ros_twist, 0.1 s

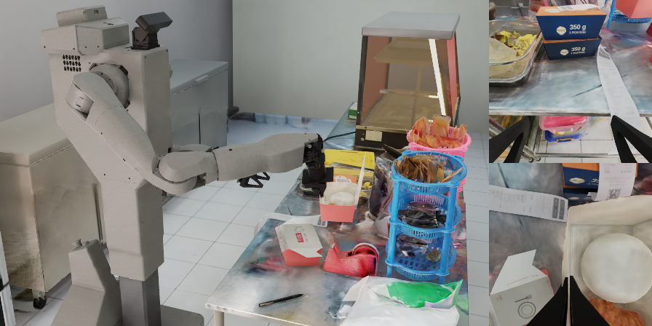R 730 26 172, 9 40 -91, 98 15 17, 2. L 445 253 91, 93 1 -36, 1 -100 0, 89. Base. Camera 1104 -1687 917, -33 88 -34, 93 36 0

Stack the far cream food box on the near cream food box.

right_twist: {linear: {x: -0.133, y: -0.233, z: -0.026}, angular: {x: -0.02, y: 0.03, z: 0.48}}
right_gripper: {position: 0.000}
left_twist: {linear: {x: 0.000, y: 0.000, z: 0.000}, angular: {x: 0.00, y: 0.00, z: 0.00}}
left_gripper: {position: 0.089}
cmd_vel: {linear: {x: 0.000, y: 0.000}, angular: {z: 0.00}}
